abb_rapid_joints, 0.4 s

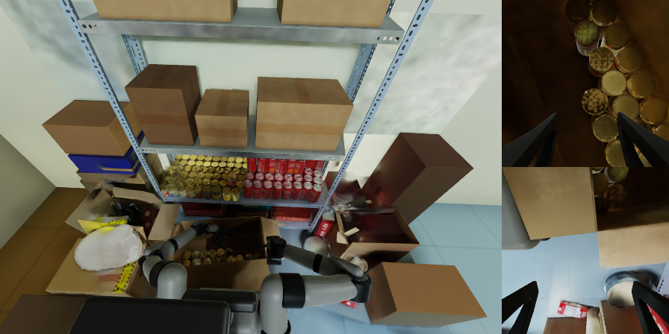R joints -54 74 -75 -142 -8 58 -57, 300 -183 -10, 1 -1 -100, 100 0 1, 89. L joints -34 37 -55 -82 -7 -1 -60, 425 78 -164, -14 -50 -86, -96 29 -2, 56. Camera -108 -69 1038, 70 1 -72, 4 -100 2
T_ROB_R: MoveAbsJ [-54.1,73.9,-75.5,-142.3,-7.6,58.3,-57.1], vmax, fine, tool0;
T_ROB_R: g_MoveTo 89.2;
T_ROB_L: MoveAbsJ [-33.8,37.4,-55.0,-81.6,-6.7,-0.7,-60.0], vmax, fine, tool0;
T_ROB_L: g_MoveTo 55.8;

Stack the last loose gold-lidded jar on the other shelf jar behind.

T_ROB_L: MoveAbsJ [-29.7,30.1,-52.6,-70.3,-14.4,-8.0,-60.2], vmax, fine, tool0;
T_ROB_L: g_MoveTo 56.5;
